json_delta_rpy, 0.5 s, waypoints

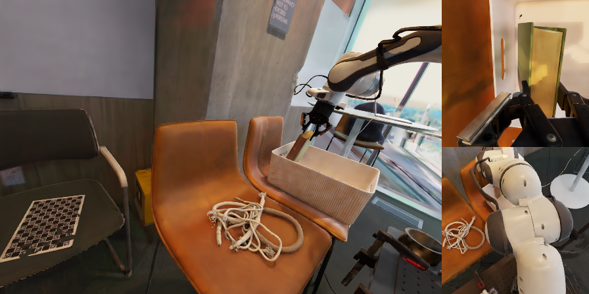R 726 -272 189, 16 -1 -99, -98 -15 -16, 37. Camera 393 546 398, 68 -62 -39, -61 -78 16

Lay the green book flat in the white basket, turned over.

{"arm": {"position": {"x": -13.6, "y": 4.1, "z": -44.8}, "rotation": {"roll": 2.0, "pitch": -4.2, "yaw": 0.8}, "grip": 0.00}}
